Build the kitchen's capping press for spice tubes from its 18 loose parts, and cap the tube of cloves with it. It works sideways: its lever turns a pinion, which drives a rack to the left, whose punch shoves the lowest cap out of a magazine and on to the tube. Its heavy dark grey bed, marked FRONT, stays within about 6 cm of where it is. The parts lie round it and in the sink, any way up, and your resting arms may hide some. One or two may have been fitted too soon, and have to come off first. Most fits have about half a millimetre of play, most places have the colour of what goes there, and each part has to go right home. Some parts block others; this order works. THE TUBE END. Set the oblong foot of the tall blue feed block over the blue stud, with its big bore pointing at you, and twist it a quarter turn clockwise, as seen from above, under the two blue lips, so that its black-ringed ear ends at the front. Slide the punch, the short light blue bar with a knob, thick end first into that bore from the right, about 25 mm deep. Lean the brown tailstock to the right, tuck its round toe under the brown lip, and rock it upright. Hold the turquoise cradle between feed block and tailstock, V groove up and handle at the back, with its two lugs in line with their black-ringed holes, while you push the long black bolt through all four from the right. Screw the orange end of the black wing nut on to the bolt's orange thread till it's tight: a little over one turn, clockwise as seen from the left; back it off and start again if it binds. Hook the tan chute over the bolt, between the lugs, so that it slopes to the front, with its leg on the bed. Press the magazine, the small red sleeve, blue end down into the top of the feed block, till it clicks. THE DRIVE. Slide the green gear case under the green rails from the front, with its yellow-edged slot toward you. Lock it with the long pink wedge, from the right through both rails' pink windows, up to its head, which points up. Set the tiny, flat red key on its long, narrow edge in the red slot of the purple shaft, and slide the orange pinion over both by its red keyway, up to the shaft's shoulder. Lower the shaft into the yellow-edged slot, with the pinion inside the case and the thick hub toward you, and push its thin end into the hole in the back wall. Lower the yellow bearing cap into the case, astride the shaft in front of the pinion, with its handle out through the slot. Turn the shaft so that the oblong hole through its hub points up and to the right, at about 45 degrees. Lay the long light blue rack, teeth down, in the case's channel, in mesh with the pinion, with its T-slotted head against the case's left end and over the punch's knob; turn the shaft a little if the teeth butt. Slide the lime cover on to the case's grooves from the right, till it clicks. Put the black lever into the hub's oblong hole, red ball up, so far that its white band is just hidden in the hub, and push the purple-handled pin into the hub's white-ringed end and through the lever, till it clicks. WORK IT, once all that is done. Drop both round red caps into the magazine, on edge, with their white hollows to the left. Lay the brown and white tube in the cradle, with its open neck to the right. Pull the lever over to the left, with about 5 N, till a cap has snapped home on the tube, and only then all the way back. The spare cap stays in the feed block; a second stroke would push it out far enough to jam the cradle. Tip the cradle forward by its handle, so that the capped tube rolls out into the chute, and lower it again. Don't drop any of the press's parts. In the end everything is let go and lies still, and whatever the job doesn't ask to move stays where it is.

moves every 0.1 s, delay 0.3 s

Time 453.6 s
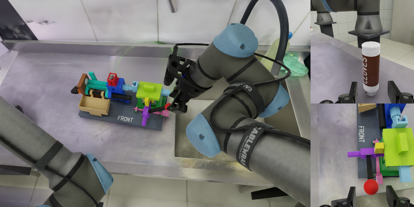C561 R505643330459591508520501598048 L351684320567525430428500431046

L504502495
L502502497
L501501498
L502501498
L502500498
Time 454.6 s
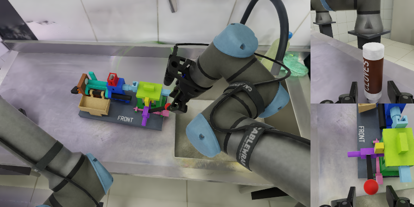C561 R505643330459591508520501598048 L354685317567526430428501431028

L500501499500500500475
L500500500500500500475
hold
hold
hold
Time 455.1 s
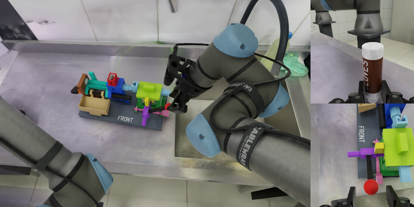C561 R505643330459591508520501598048 L354685317567526430428501431025

hold
L500495500
L500489500
L500484500
L500484500
L499490500
L499495500
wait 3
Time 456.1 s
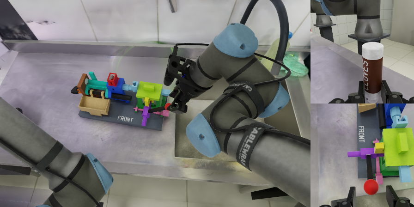C561 R505643330459591508520501598048 L354679317567526430428501431025

L501499501
L504497504503502499490
L508494509508504498490
L514491514513506497490
L519489518516507496490
L524486521519509495490
L527484523522512494490
L531482525525514494490
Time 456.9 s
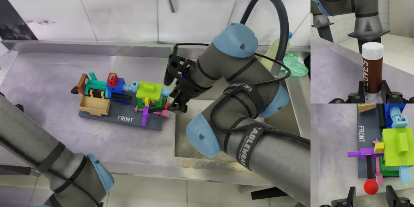C561 R505643330459591508520501598048 L358676321564533430424512436025

L535481526527516493490
L539479527528519492490
L541478526529521491490
L543478525529523490490
L545478523529524490490
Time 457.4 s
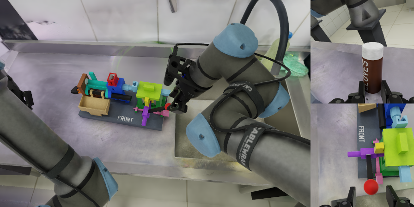C561 R505643330459591508520501598048 L372668332553553434416541465025

L547477522529526491490
L547477519528527491490
L546478517527527491490
L545479514525527492490
L543480512524526493490
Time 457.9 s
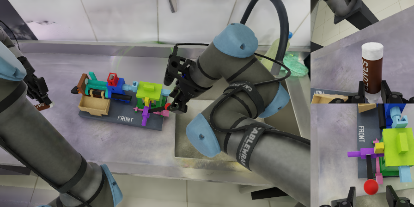C561 R505643330459591508520501598048 L392658342539574446420557520025

L540481510522525494490
L536484508519523494490
L532486505516520495490
L526489503513516496490
L519491502510512498490
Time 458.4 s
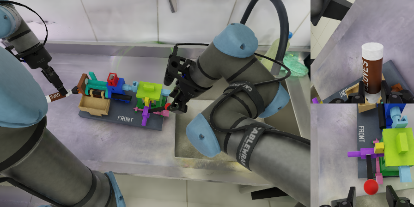C561 R505643330459591508520501598048 L410649348530588462445548568025

L512495502506507499490
L506498501502504500490
L502501500
hold
hold
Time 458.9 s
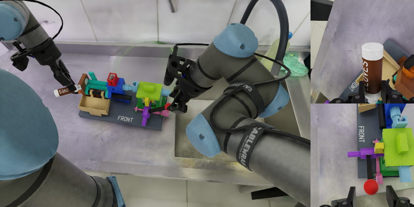C561 R505643330459591508520501598048 L418645349527591469459540582025

hold
L503501502502502499490
L509503509506508498490
L518505517513517497490
L527505524518525496490
L533504526521529496490
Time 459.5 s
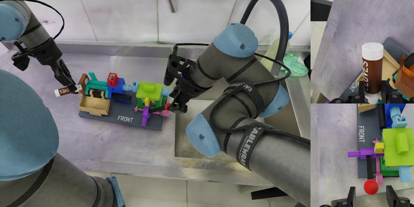C561 R505643330459591508520501598048 L419646350527592470463538585025

L536502526522531496490
L535501523521529497490
L530499518517525497490
L520499512511516498490
L509499505505508499490
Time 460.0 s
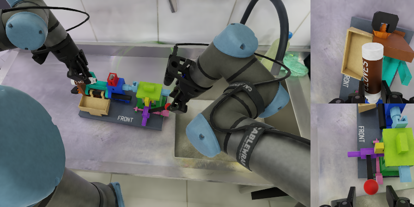C561 R505643330459591508520501598048 L433647361523597489505510599025

L503500501
hold
hold
hold
hold
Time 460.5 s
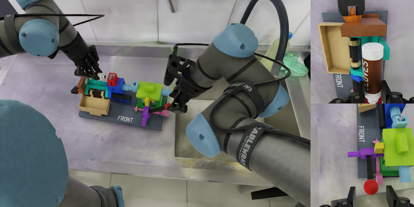C561 R505643330459591508520501598048 L438647364524597495520500598025

L499504500
L498509500
L498508501
L499509500
L499509500
L499508500
L499508500
L499508501
L499509500
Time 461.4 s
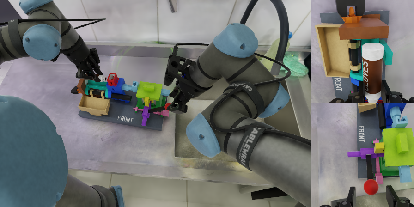C561 R505643330459591508520501598048 L438651364524597495520500598025

L499507500
L499507500
L499507500
L499507500
L499504500
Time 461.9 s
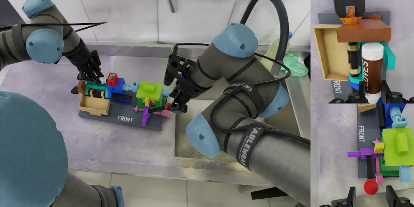C561 R505643330459591508520501598048 L438654364524597495520500598025

L499504501
L499504500
L499505500
L500505500
L499504500
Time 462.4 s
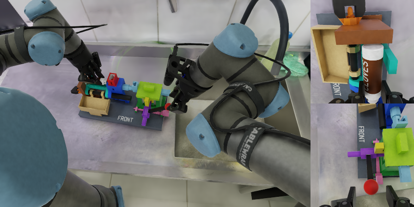C561 R505643330459591508520501598048 L438656364524597495520500598025

L499504500
L499504500
L499504501
L500504500
L500504500
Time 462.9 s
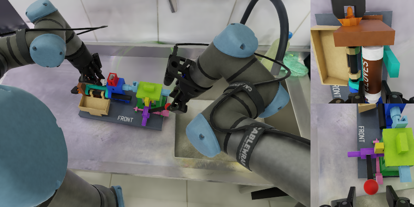C561 R505643330459591508520501598048 L438657364524597495520500598025

L500504500
L499504500
L500504500
L500504500
L500503500
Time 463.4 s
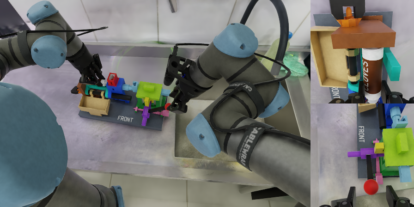C561 R505643330459591508520501598048 L438659364524597496520500598025

hold
hold
hold
hold
L499500500500500501514
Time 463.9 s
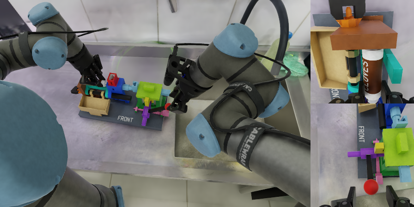C561 R505643330459591508520501598048 L438659364524597495520500598025

L499500500500500501510
L500500500500500500510
hold
hold
hold
hold
